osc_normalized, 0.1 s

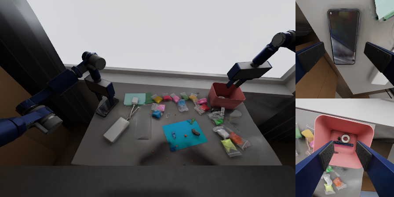R 651 -511 155, 23 -3 -97, 5 -100 4, 46. L 608 258 57, 0 0 -100, -45 -89 0, 86. Base. Head 0 49. Camera 117 -2 646, 66 0 -75, 0 -100 0

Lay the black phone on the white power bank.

[0.000, 0.000, 0.000, 0.000, 0.000, 0.000, -0.07, 0.011, 0.000, -0.005, -0.003, -0.011, 0.001, -1.00, 0.000, 0.000, 0.000, 0.000, 0.000]
